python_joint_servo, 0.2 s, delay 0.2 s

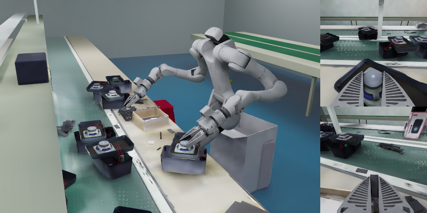R joints -103 -27 33 -131 21 -47 34, 475 -361 117, 78 27 -56, 32 -95 -1, 18. L joints 130 8 -41 -153 -33 39 -11, 366 399 159, 87 2 -50, 3 -100 0, 51. Camera 978 1680 869, -33 -88 -34, -94 35 0
right.servo_j([-1.801, -0.471, 0.575, -2.278, 0.372, -0.825, 0.594])
right.gripper.move(0.018)
left.servo_j([2.267, 0.139, -0.707, -2.669, -0.574, 0.679, -0.185])
left.gripper.move(0.051)

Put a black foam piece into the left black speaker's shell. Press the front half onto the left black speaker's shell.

right.servo_j([-1.837, -0.539, 0.557, -2.280, 0.383, -0.721, 0.720])
right.gripper.move(0.000)
left.servo_j([2.348, 0.220, -0.846, -2.500, -0.594, 0.491, -0.493])
left.gripper.move(0.011)
